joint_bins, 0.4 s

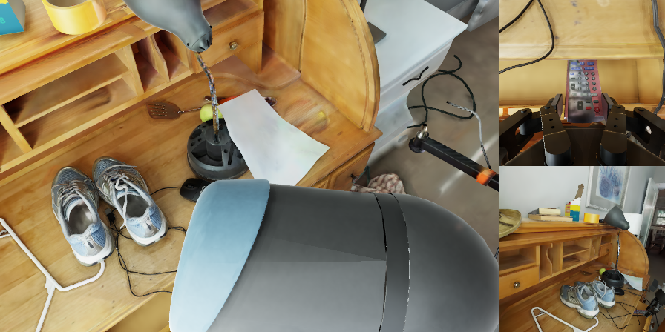R joints -224 -59 142 -189 -75 -41, 447 -155 133, 37 0 -93, 0 -100 0, 46. Camera 176 31 1015, 44 -34 -83, -61 -79 0

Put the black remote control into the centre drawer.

130 151 122 100 137 133 18
